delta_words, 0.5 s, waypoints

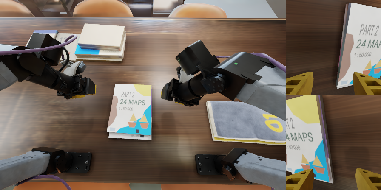R 106 424 175, -33 93 13, 93 35 -14, 46. L -215 424 198, 36 93 10, 93 -37 6, 45. Camera 554, 0 91 41, 100 0 0

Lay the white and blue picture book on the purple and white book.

done
